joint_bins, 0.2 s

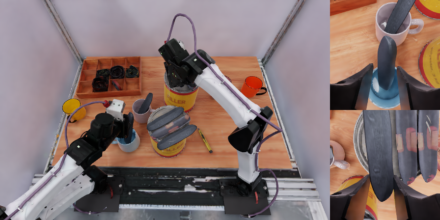R joints 44 115 129 -69 24 19, 372 -30 252, 64 7 -77, 25 -96 13, 36. L joints -33 38 29 -22 -15 -9, 231 200 149, 83 -24 -50, -27 -96 2, 40. Camera -118 12 854, 51 2 -86, 2 -100 -2

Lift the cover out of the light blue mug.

128 128 128 128 128 128 0 128 128 128 129 127 128 115
